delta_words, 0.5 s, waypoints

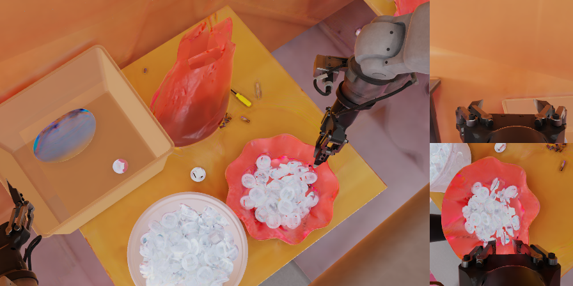R 209 1043 349, -24 90 -37, 14 41 90, 28. L -387 867 225, -48 25 84, 86 -2 50, 88. Camera 1138, 0 94 34, 100 0 0

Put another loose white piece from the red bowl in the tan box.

R right 4 down 17 near 4 tipaway 0 close 1
